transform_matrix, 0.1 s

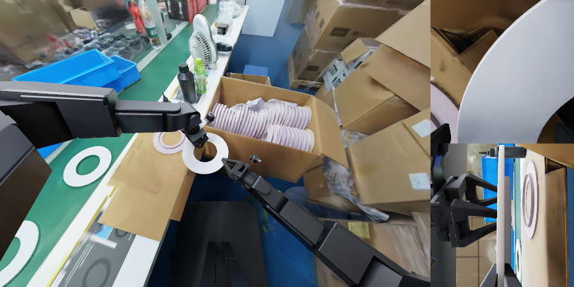R 404 -14 78, 66 75 -1, -1 0 -100, 4. L 502 112 76, 0 0 -100, -77 -64 0, 73. Base. Camera 218 25 543, 50 0 -87, 0 -100 0
right matrix: 0.752 -0.014 0.659 0.404 -0.659 -0.001 0.752 -0.014 -0.010 -1.000 -0.010 0.078; gripper: 0.004
left matrix: 0.641 -0.768 0.001 0.502 -0.768 -0.641 -0.004 0.112 0.003 0.002 -1.000 0.076; gripper: 0.073
base: 0.000 0.000 0.000

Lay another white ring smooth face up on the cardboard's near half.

right matrix: 0.752 -0.013 0.659 0.404 -0.659 -0.001 0.752 -0.014 -0.010 -1.000 -0.009 0.079; gripper: 0.000
left matrix: 0.636 -0.772 -0.014 0.497 -0.772 -0.636 0.006 0.113 -0.014 0.007 -1.000 0.072; gripper: 0.074
